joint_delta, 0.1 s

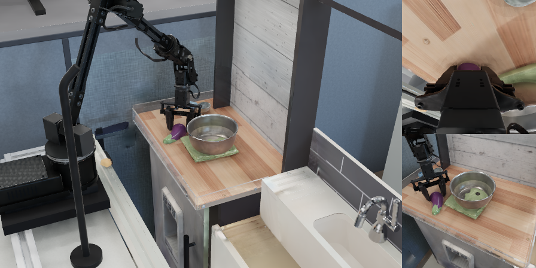R joints 29 28 14 -7 63 -23, 277 125 16, -18 -27 -95, 83 -56 0, 35. Camera -107 -870 658, 34 78 -53, 92 -40 1

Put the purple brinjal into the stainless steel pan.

R501489494500517504465
